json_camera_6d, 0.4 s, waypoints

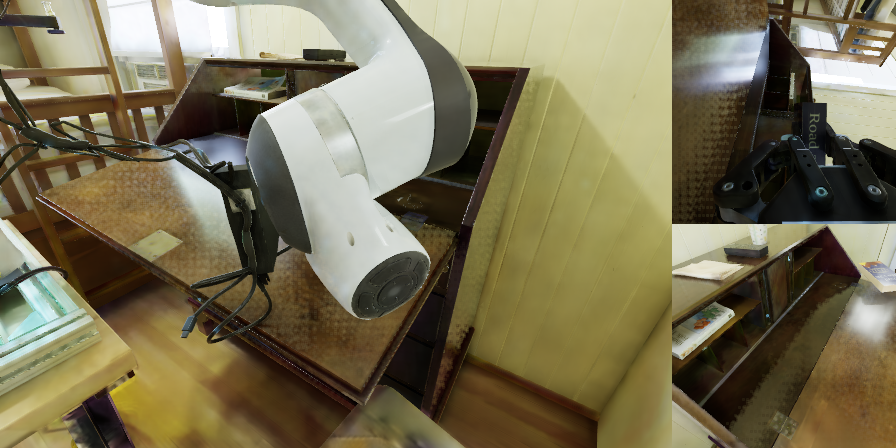R -88 -98 526, -38 -43 82, -10 -86 -49, 28. Camera 285, 1 -88 -47
{"arm": {"position": [-0.088, -0.098, 0.526], "rotation": [-0.919, 0.272, -0.287, -0.102, -0.863, -0.495], "gripper": 0.028}}

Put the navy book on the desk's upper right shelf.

{"arm": {"position": [0.029, -0.198, 0.623], "rotation": [-0.995, 0.067, -0.075, -0.022, -0.874, -0.485], "gripper": 0.000}}
